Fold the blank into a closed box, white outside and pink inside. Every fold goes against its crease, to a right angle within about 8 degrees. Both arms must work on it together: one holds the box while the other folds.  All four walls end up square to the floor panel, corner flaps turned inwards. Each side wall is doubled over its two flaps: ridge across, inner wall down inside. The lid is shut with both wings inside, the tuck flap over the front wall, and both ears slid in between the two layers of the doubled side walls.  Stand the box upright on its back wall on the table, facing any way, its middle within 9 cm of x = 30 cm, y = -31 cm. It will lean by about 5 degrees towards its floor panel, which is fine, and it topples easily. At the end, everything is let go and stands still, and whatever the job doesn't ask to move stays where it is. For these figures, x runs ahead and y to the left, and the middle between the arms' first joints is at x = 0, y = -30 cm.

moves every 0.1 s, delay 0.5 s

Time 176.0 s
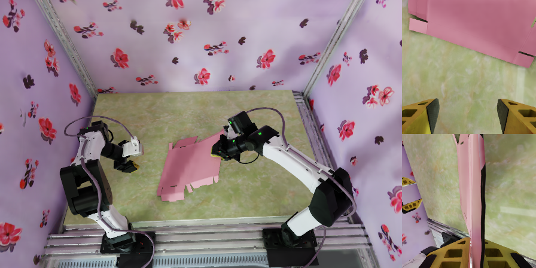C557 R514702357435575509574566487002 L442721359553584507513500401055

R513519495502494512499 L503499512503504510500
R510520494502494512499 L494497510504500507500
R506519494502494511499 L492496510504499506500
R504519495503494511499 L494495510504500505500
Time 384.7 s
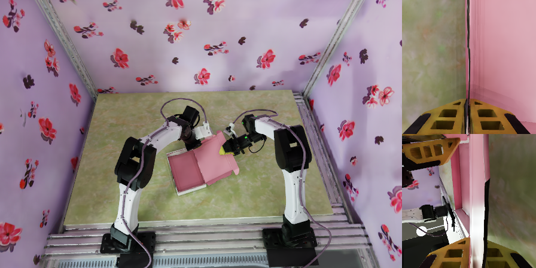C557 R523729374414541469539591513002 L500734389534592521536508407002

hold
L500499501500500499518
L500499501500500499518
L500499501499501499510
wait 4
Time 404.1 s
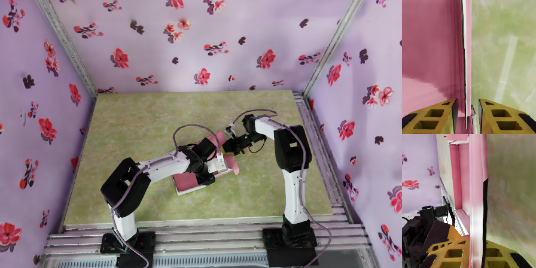C557 R523729374414541469538591514002 L514734346541591504528491404020

L500500500507496502490
L500500500508496502490
L501496502508496501495
L504491504508497499500
L504489504507498498500
L505489504507498498500
L505489504507498498500
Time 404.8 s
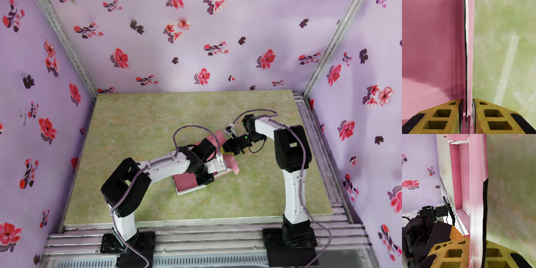C557 R523729374414541469538591514002 L513736345538592505530493405006

L505489504506498498500
L504490504504499497500
L504490504503500497500
L504490504503500497500
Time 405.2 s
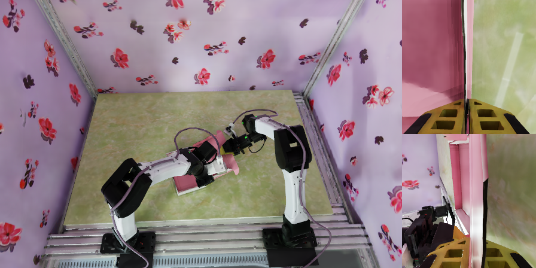C557 R523729374414541469538591514002 L513736345536593507531495405002

L504491504502500497500
L504491504502500497500
L504492504502500497518
L504492504502500497518
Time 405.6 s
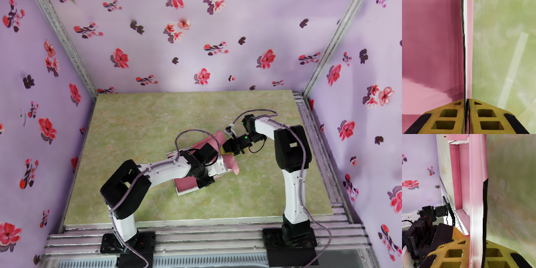C557 R523729374414541469539591513002 L513736345535593510532498405002

L502496503501500499511
L497508498497500503500
L495513496496500504500
L496512496496500504500
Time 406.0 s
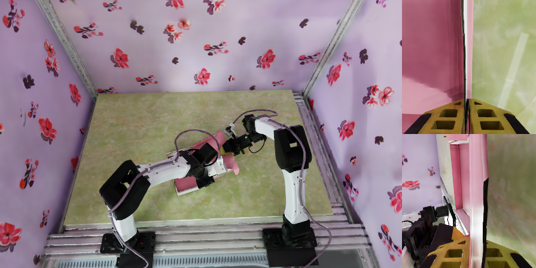C557 R523729373414541469539591513002 L513734345537592512532499405009

L496512496496500504500
L496511496496500504500
L496509496497500503500
L497504497
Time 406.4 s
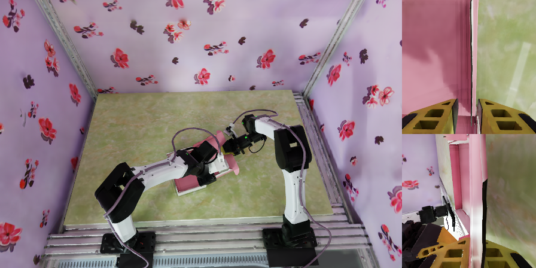C557 R523729373414541469539591513002 L515730347541590516532502405019

L499501498
hold
hold
hold
L494487498
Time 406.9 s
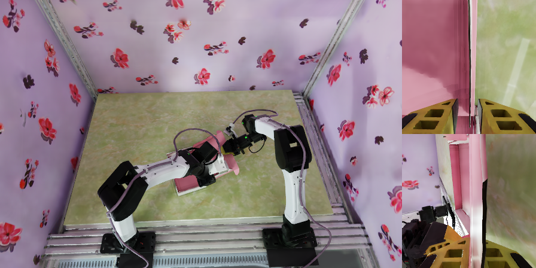C557 R523729373414541469539591513002 L514733346539591513532500405019

L488473497
L488470497
L482463492502501496506
L475461486503501494506
L474469483502502494500
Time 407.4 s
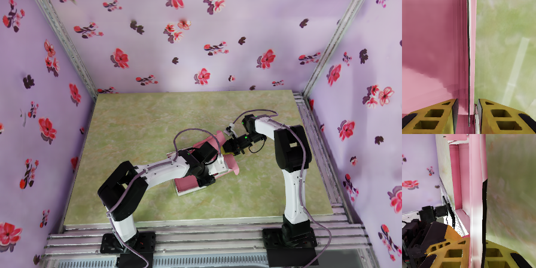C557 R523729373414541469539591513002 L514733346538592512532500405019

L469476476501502495500
L467482473500503496500
L470486475499503497500
L478484479496496495500
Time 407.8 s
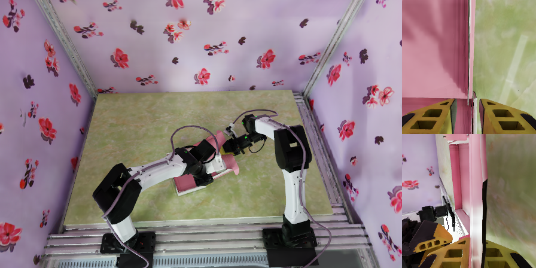C557 R523729373414541469539591513001 L510725345538591514534500406025

L486486483492489493500
R500494500501499495499 L487489482488483492500
R501487499503499489500 L487488483486479491500
R501482500506498482500 L488486483485477491500
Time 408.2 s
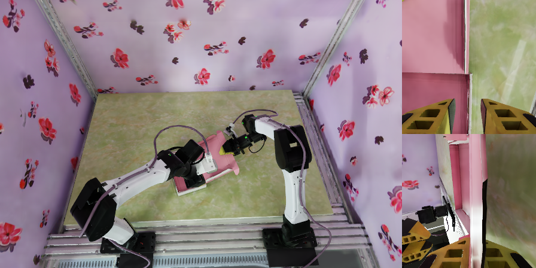C557 R523729373414541469539591513001 L501717339542589516534500406025

R502478499508498477500 L489486484485477490500
R503477498508498474500 L489487483485476490500
R504479496507500474499 L489487484484476490500
R505482495506501473499 L489487484484476490500
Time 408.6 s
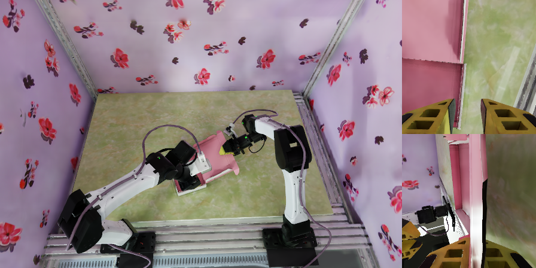C557 R523729374415542469540591513001 L498712336546587516545492411025

R505483493505501473499 L489487484484476490500
R505484493505501472499 L489487485484475490500
R506484492505501472500 L489487485485475490500
R507485490506502472500 L490487485485475490500
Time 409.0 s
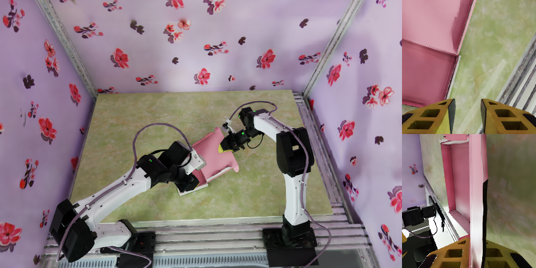C557 R522723374426560471555580524001 L496707332550585517563478425025

R508486489506502471499 L490488485485476490500
R509487488507503471499 L490488485485476490500
R510489488507503470500 L490488486485476490500
R511491488507503470500 L490487486485476490500
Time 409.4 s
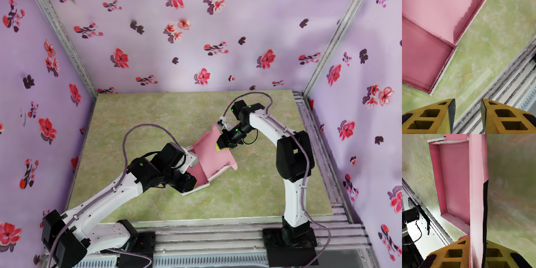C557 R519719373441577476570564532001 L494701329554582518575463446025

R513492487507503469499 L491487486486476491500
R513494487506504470499 L492486487487476491500
R511497487504505473500 L492485489488477491500
R511501489502505478499 L493486494492481493500
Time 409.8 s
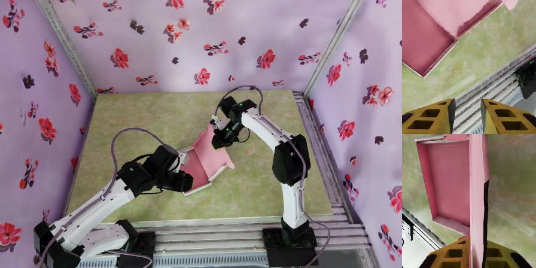C557 R516715371458589483580545539001 L492697326557580521581450471025

R510506489500506480499 L494488498496487495500
R509507489500506481499 L497490501500492496500
R505505489501506482499 L498491502502495497500
R503503489501505484499 L498491502504497497500
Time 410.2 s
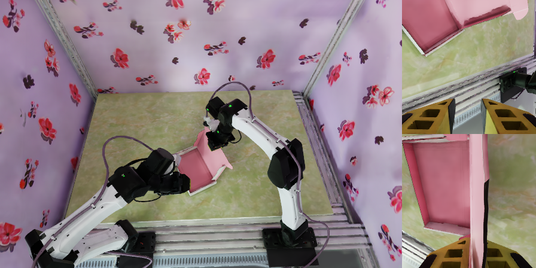C557 R515711369481598495587519546002 L490694321559578521580441497025

R503502489501505484499 L498491502504498498500
R505503490500506486499 L499492501504499498500
R507503491499506488499 L500494502503500499500
R510503492498506491499 L501497501
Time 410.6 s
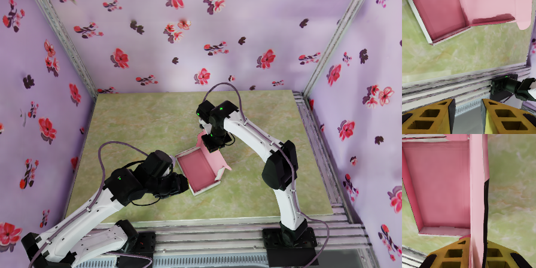C557 R514713368495600501589504545002 L490693321558578522579439509025

R510503493497505493499 L501498501
R509502493497505494499
R509502493497505494499
R507502494497504495499
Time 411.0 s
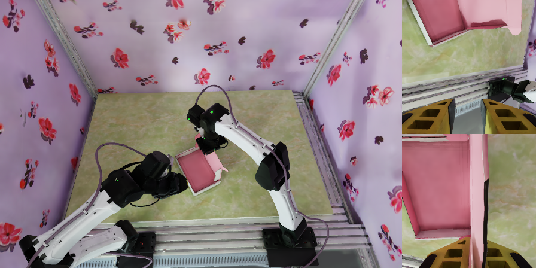C557 R512713366504600505589494545002 L489691321559577525578438509025

R505501495498502497499
R502500496
R500500497
hold
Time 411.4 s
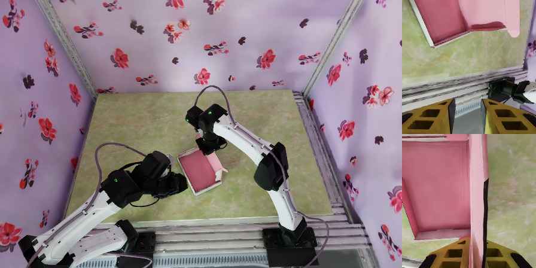C557 R513713366507600504590492543002 L489691321559577526578438509025

hold
hold
hold
R497499498499500501523
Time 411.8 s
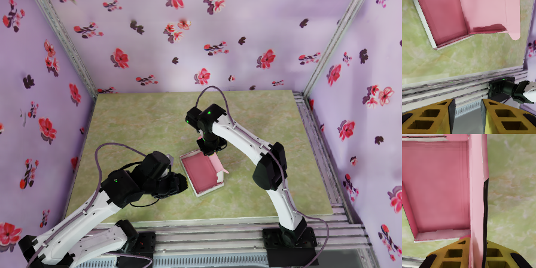C557 R514713365510599503591489541002 L489691321559577526578438509025

R493499496499500502523
R489499495498500504540
R485499494497500507532
R482498494496500509520
R480498494495500511505
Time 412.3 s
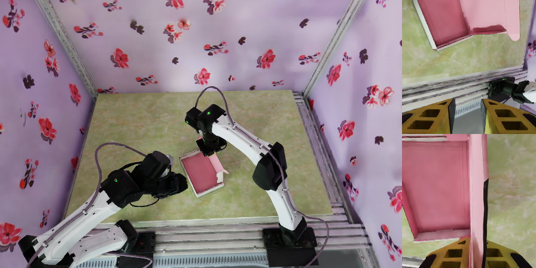C557 R514713365511599503591489541007 L489691321559577526578438509025

R475499493496500512500
R471501491496500512500
R468503491496500512500
R466504492497501513500
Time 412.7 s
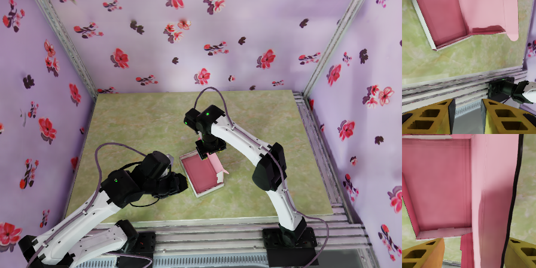C557 R513713363510600502590491542053 L489691321559577526578438509025

R467507495497501512500
R469508497498501511500
R472510498498501509500
R477508500498501508500
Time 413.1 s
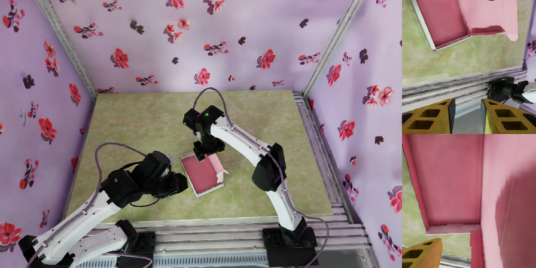C557 R509713360505600497590497542054 L489691321559577526578438509025

R479508500498501507500
R480508500499501507500
R479507500499500508500
R478508499499500508500
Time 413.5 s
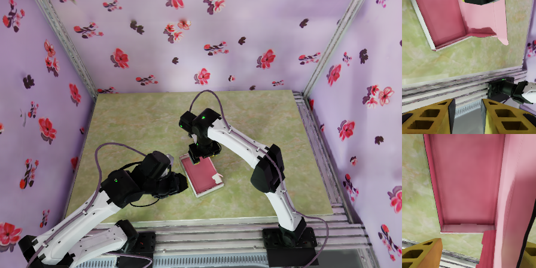C557 R504714358499600496591502542054 L489691321559577526578438509025

R479509499498500507500
R483509499498500506500
R485509500498500506500
R486507500498500506500
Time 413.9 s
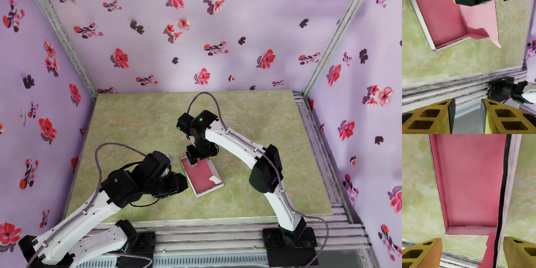C557 R502716357498600496591504542054 L489691321559577526578438509025

R488506500498500505500
R489506500498500505500
R489506500498500505500
R490506500498500504500
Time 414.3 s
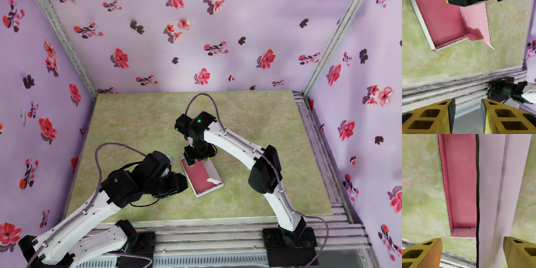C557 R500716356497600495591505542054 L489691321559577526578438509025

R493505500499500503500
R496503500
hold
hold
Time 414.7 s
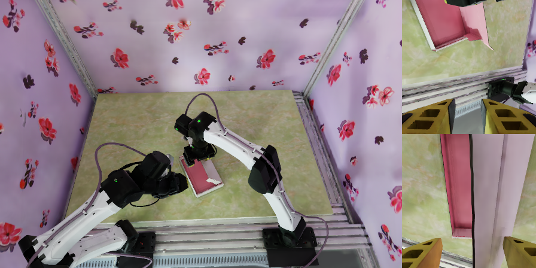C557 R499716356495600495590507542054 L489691321559577526578438508025

hold
hold
hold
R502484501500501502500
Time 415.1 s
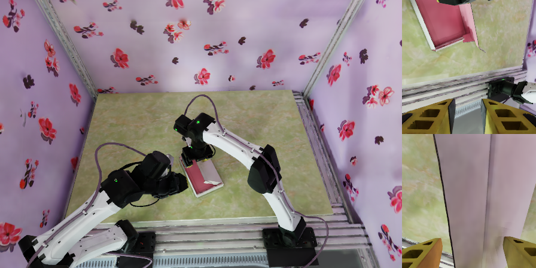C557 R497718356492599493590510542054 L489691321559577526578438508025

R503469502500502504500
R502469503501502505500
R506461502498501508500
R513458499494501510500
R513461501495501510500
R516467503497500509500
R518473500497498507500
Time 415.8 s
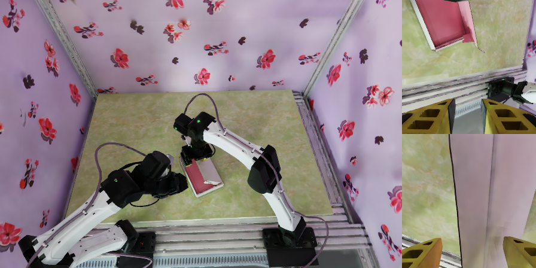C557 R495713357487599495590514542054 L489691321559577526578438508025

R526475502498497508476
R535477506498498509476
R541480510499498509487
R538479516502498511500
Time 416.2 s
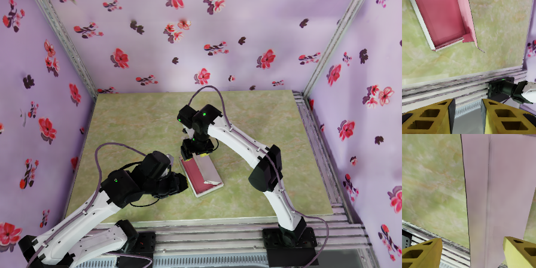C557 R496708359481598490590522538054 L489691321559577526578438508025

R530489514502496514469
R523498510502496516469
R519505509501495517488
R516506511502496519500
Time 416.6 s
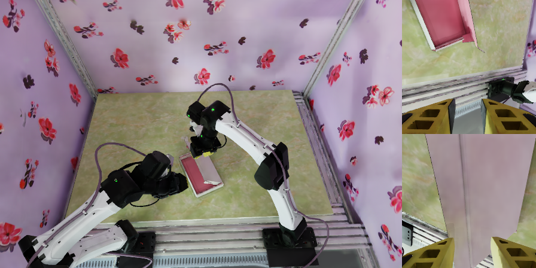C557 R505707360478596483590527535031 L489691321559577526578438508025

R500508508504496517500 L506505503496494498495
R486511503506496515500 L512509506492489496495
R473512499507496513500 L517514509487484495500
R469512497507496512500 L517520511485481496500
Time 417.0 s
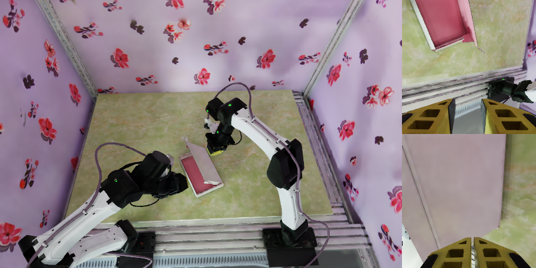C557 R516712362471593478588535532000 L489691321559577526578438508025

R474502500507498510500 L512522510487484498500
R483493504506500509500 L511524509486483498500
R490487507505501507500 L512526510485481498500
R495486505504500506500 L509525508487484500500
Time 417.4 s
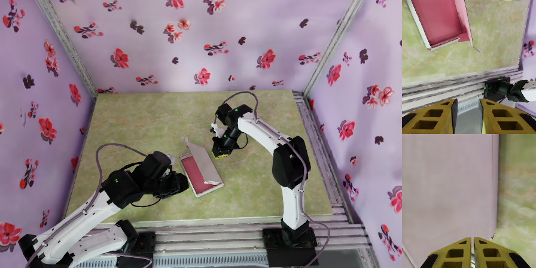C557 R517722362463589475584544531000 L492690321561574526574434513021

R497486503503500505500 L509526508487484500500
R497486502503500504500 L508524508488484500500
R498486502503500504500 L508525508488484500500
R499487501502500503500 L504524506490488501500
